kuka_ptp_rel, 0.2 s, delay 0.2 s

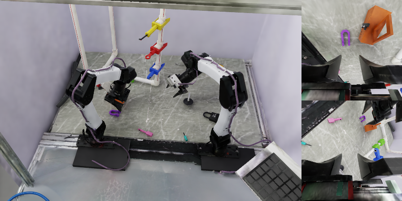R joints 31 88 75 -64 -46 -109, 228 -57 182, -23 70 -68, 64 63 43, 56. L joints -29 82 54 -65 -18 -107, 208 206 81, 13 27 -95, 97 -24 6, 62. Camera -740 -45 1165, 67 7 -74, 9 -100 -1

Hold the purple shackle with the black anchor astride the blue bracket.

R: GRIP(55.6)
L: PTP_REL {A1 -0.24, A2 -0.04, A3 -0.17, A4 0.15, A5 -0.19, A6 -0.26}
